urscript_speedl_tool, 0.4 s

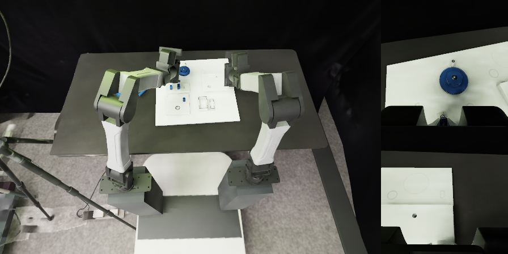R 184 787 648, -4 66 75, 100 0 6, 32. L -81 783 671, 18 63 75, 98 -3 -21, 10. Camera 830, -1 89 46, 100 1 0

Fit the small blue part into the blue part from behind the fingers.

speedl(in_tool([-0.035, 0.109, -0.035, -0.10, 0.00, 0.08]), a=5) # right
rq_move(147) # right
speedl(in_tool([0.001, -0.002, -0.002, 0.01, 0.00, -0.01]), a=5) # left
rq_move(255) # left
